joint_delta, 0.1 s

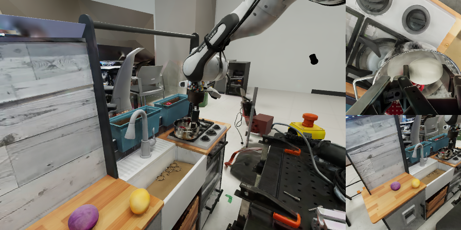R joints -24 67 4 -70 0 138 -55, 687 -254 203, 3 6 -100, -53 84 3, 48. Camera 299 455 542, 55 -76 -34, -81 -58 0

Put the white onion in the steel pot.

R505524494519499525512460
